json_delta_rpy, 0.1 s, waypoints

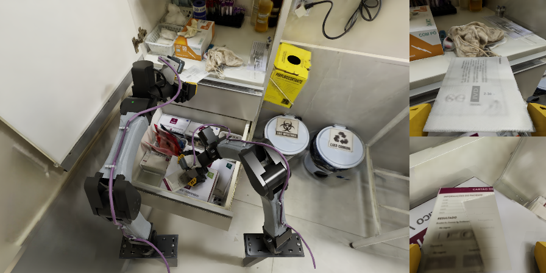R 271 102 -255, -26 79 -56, 87 44 21, 90. L 469 81 68, 73 -62 -28, -65 -76 0, 76. Camera -128 9 590, 56 1 -83, -1 -100 -2

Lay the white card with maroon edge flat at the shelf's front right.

{"right": {"position": {"x": -9.6, "y": 1.3, "z": -9.3}, "rotation": {"roll": -2.0, "pitch": 2.0, "yaw": 1.5}, "grip": 0.91}, "left": {"position": {"x": -0.3, "y": -0.1, "z": 0.7}, "rotation": {"roll": 0.2, "pitch": 0.4, "yaw": 0.5}, "grip": 0.79}}
